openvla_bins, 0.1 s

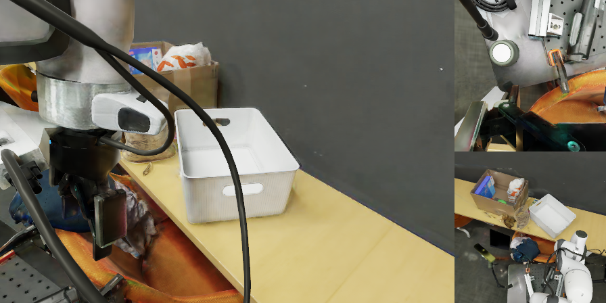R -191 114 378, -20 90 39, -73 -40 55, 89. Camera 549, 5 -84 -54

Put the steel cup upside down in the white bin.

134 137 127 126 129 131 255
